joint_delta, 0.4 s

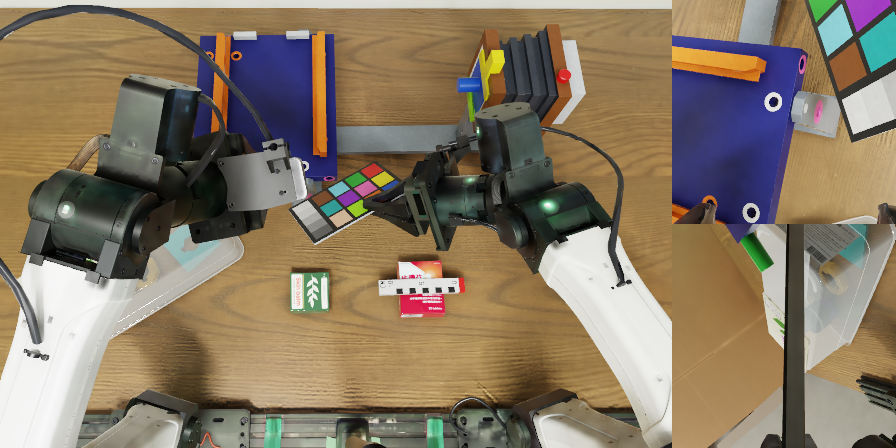R joints 19 77 61 -34 -50 74, 272 -22 239, 14 86 -50, -55 -35 -76, 3. L joints -17 73 87 -70 17 62, 274 118 306, 44 -42 -79, -90 -21 -39, 46. Camera 22 31 890, 33 -1 -94, 0 -100 1

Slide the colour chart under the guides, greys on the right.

R472600638388446574497 L489492480514493483501
